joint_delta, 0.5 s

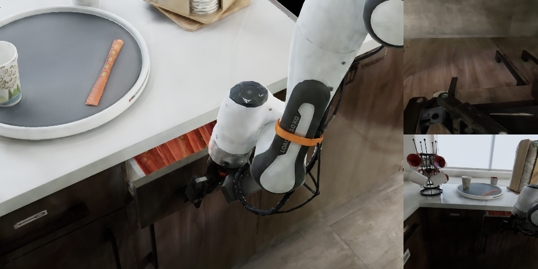R joints -7 30 2 -138 -16 180 47, 522 -9 -141, 19 0 -98, 58 81 12, 88. Camera 229 772 938, 26 -64 -72, -93 -38 0

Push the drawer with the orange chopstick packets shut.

R448549512600495477455500
